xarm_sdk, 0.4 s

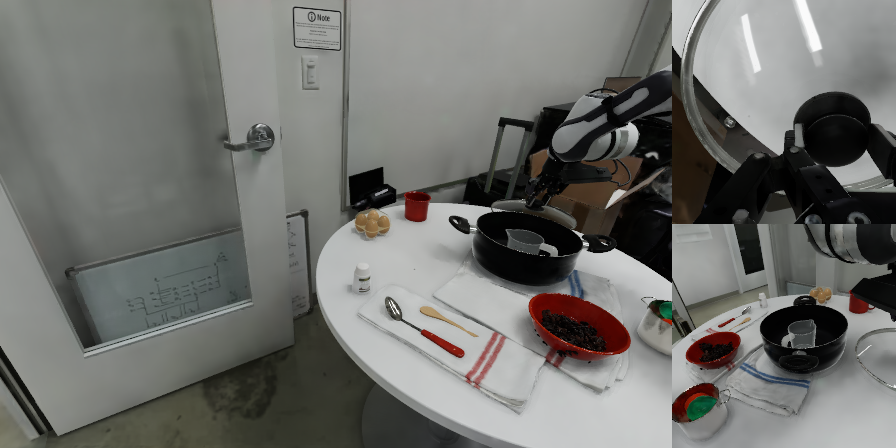R 724 -367 95, 23 -12 -97, 46 89 0, 46. Camera 329 714 500, 72 -53 -46, -59 -81 1
arm.set_servo_cartesian([724.5, -366.9, 95.2, 179.9, 14.9, 152.9])
arm.set_gripper_position(461)

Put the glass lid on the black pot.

arm.set_servo_cartesian([722.2, -365.8, 94.2, 180.0, 14.7, 153.2])
arm.set_gripper_position(48)
